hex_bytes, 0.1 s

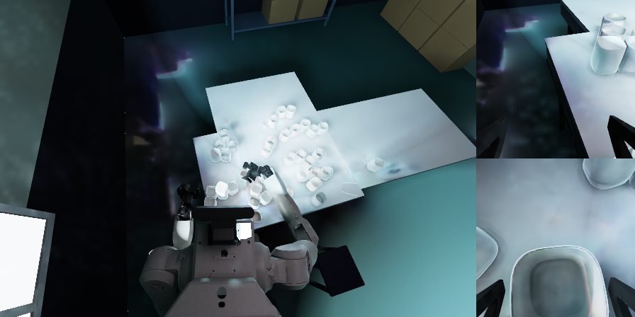R 69 1263 496, -62 74 26, 39 1 92, 89. L -296 1172 377, -3 37 93, 100 2 3, 89. Camera 1348, 1 90 43, 100 -1 0

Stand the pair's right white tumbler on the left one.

800800800800800800000800800800800800800031
